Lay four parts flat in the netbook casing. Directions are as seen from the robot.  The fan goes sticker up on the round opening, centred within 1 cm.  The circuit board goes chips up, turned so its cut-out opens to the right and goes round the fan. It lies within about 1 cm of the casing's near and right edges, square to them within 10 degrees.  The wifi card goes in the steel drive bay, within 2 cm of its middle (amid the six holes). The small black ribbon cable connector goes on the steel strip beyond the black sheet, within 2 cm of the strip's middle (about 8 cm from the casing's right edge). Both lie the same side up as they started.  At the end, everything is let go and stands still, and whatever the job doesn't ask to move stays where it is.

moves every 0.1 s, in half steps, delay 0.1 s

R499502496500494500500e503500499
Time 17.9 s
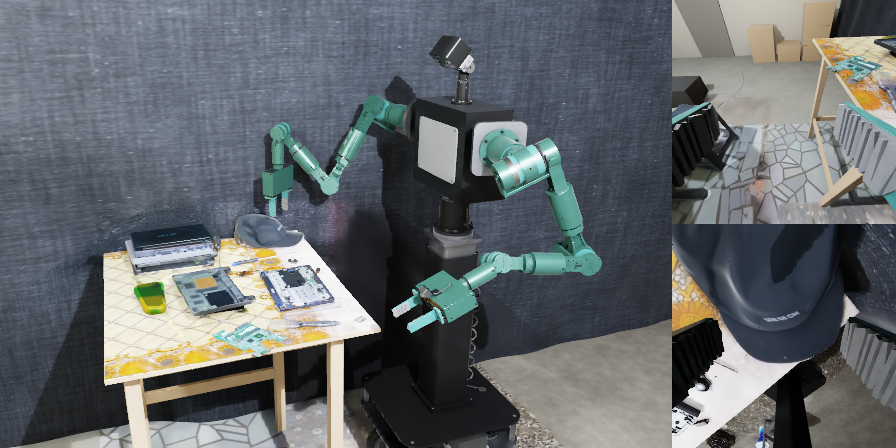C520 R443684799498600501544500590080e492658800 L539682585413536467466504594080e671663634

R497508484499480502500e508504496
R493516466501462504500e513508494
R494522447500444506500e521510490
R498526431500430506500e524512487
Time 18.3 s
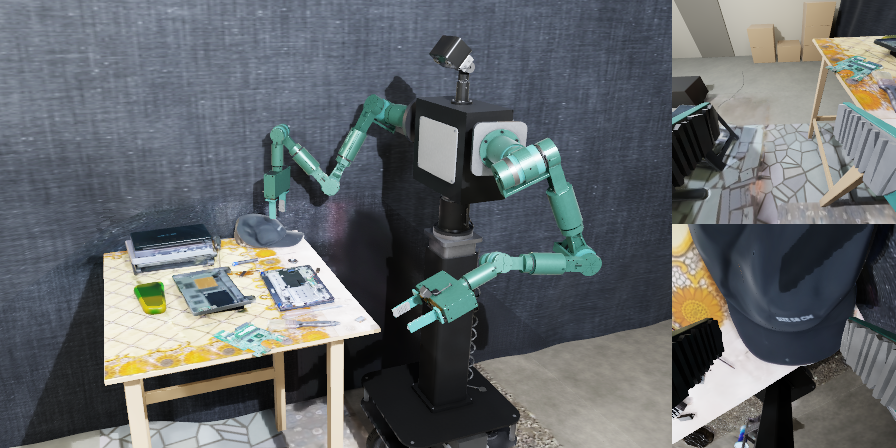C520 R442685794496600501525501597080e494658799 L539682585413536467466504594080e671663634

R501530415499422508500e528514487
R508534401497416509500e531514486
R518536392495412509500e533514486
R528534389495412509500e533512486
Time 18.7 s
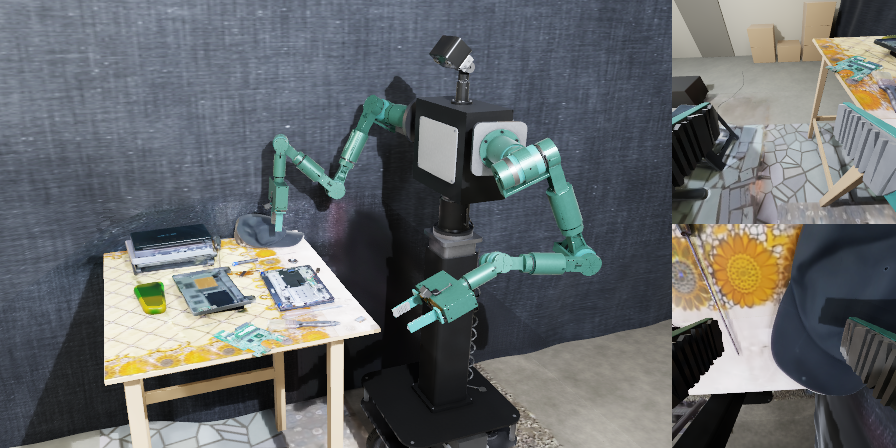C520 R443692775491599495465501594080e499661796 L539682585413536467466504594080e671663634

R536532390495414509500e533512486
R543528394493420508500e530510488
R546524404491432507500e528510489
R542518420491444507500e524508492
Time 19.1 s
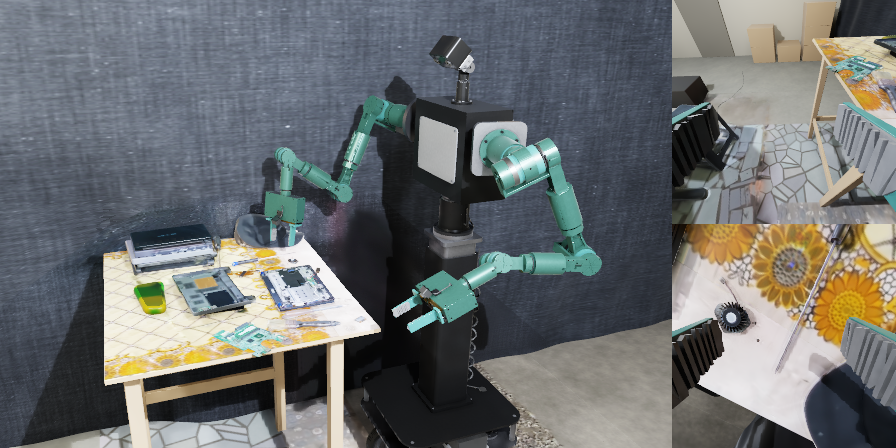C520 R451698753491598485417501556080e505663794 L539682585413536467466504594080e671663634

R534512442493458506500e517506494
R521508467497476503500e510502495
R507504488497492501500e503500497
hold
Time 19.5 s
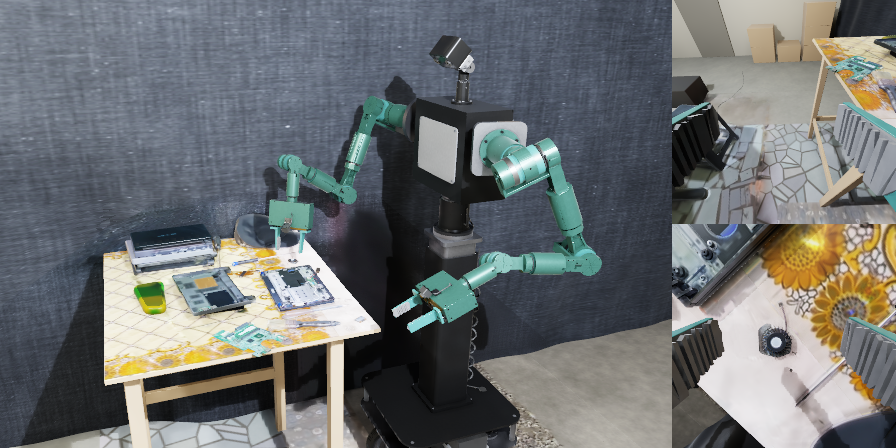C520 R457700742492598480406500533080e509664793 L539682585413536467466504594080e671663634

hold
hold
hold
R503512499500500500481
R504524499500502500481
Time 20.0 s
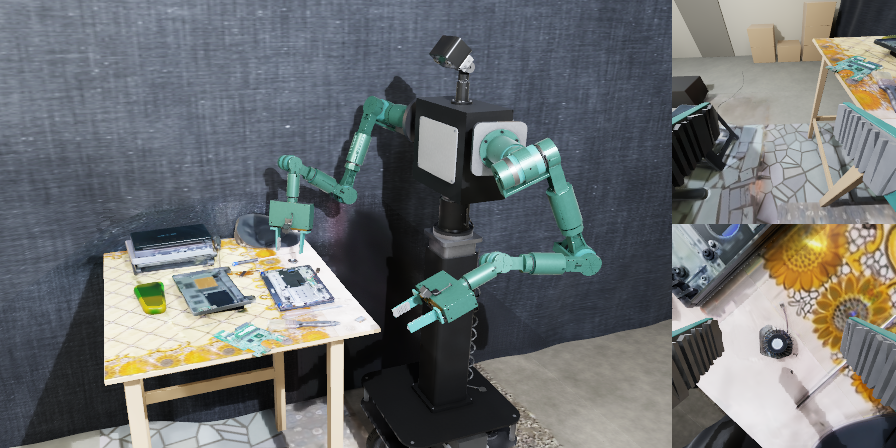C520 R457701742492597479405500533076e509665793 L539682585413536467466504594080e671663634

R506526500500504500489
R504526499500502500483
R504524501501502498484
R504522501501502498492
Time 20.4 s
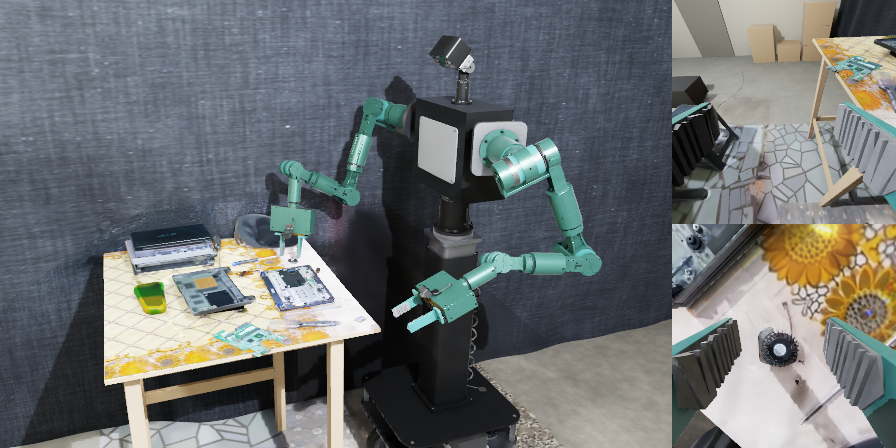C520 R458706742492597479406500534053e512666794 L539682585413536467466504594080e671663634

R503518499
R502516501
R500516500
R500510500
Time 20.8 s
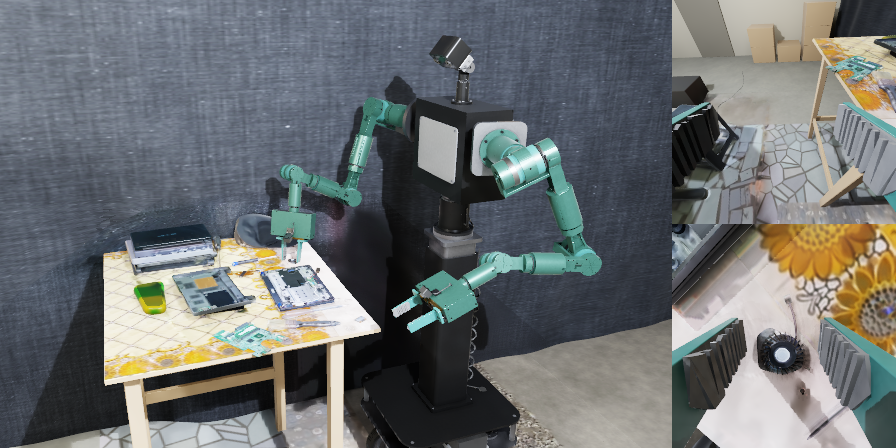C520 R458710742493598479406500535049e513667794 L539682585413536467466504594080e671663634

hold
hold
R500500500500502500482
R500500500499502502482
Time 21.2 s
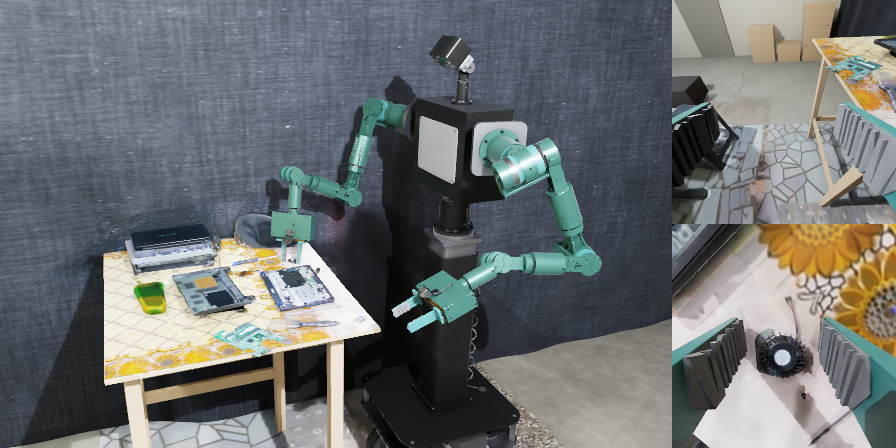C520 R458711742493598480406500535044e514667795 L539682585413536467466504594080e671663634

R499500502500500500490
hold
hold
hold
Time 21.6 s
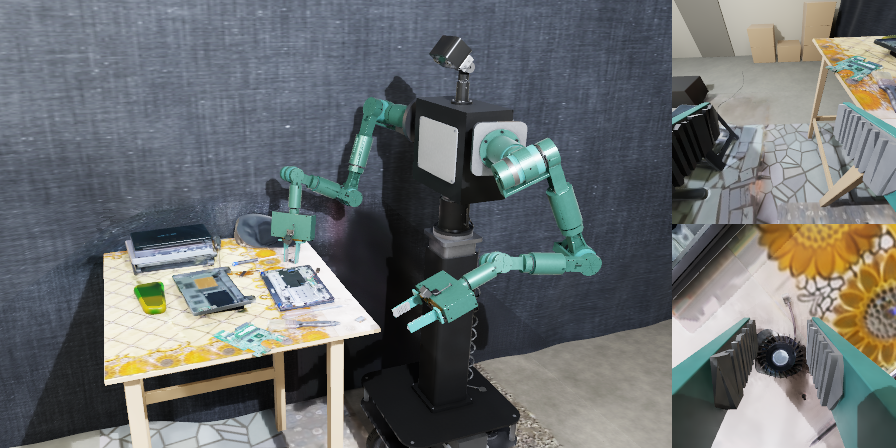C520 R458711742492598479406500535033e514667794 L539682585413536467466504594080e671663634

R500486500
R500472500
R500466500
R498466499
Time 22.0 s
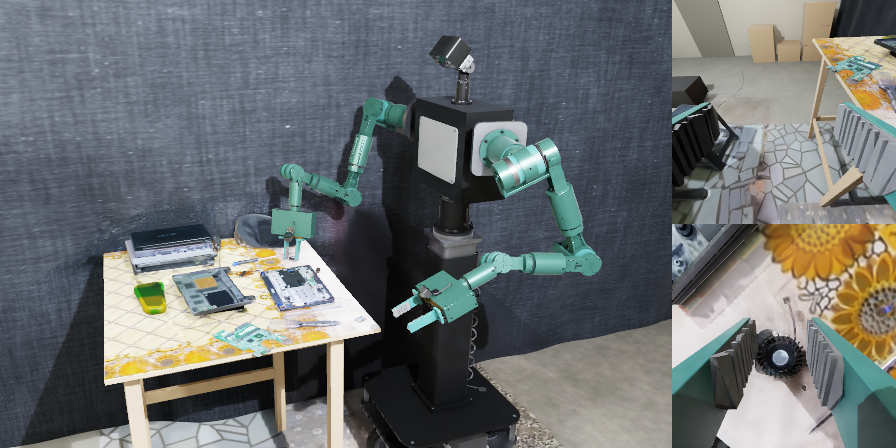C520 R459708742493598479406500535033e513667794 L539682585413536467466504594080e671663634

R498480499
R500494500
hold
hold
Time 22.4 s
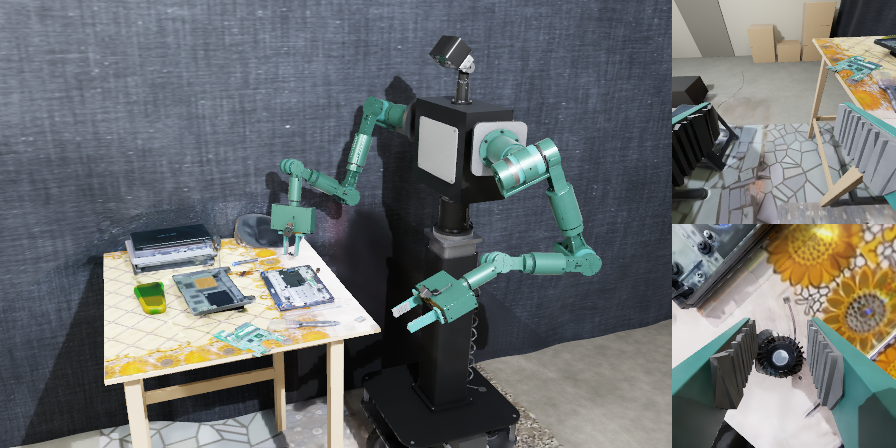C520 R458704742492598479406500535033e511666793 L539682585413536467466504594080e671663634

R500500487500490500500
R503500475500482500500
R501500479499484502500
R501500479499484502500
R503500474500482500500
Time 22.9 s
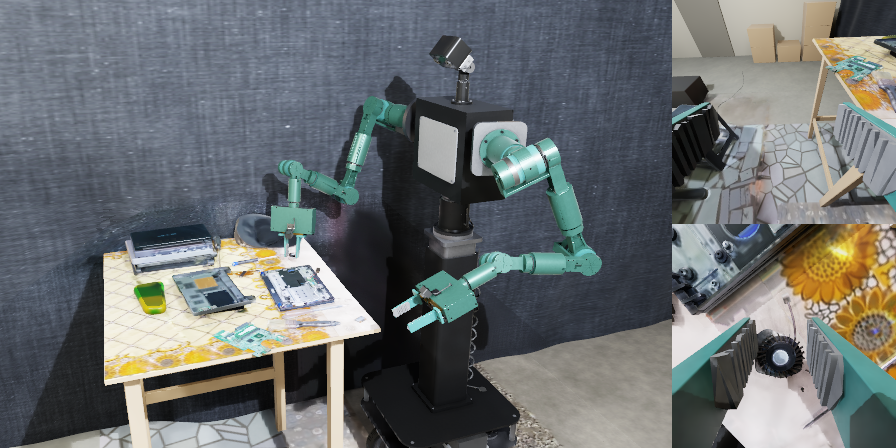C520 R460704737495598479403500523033e510664792 L539682585413536467466504594080e671663634

R502498471500480500500
R502498477500484500500
R502498477500484500500
R501500473500480500500
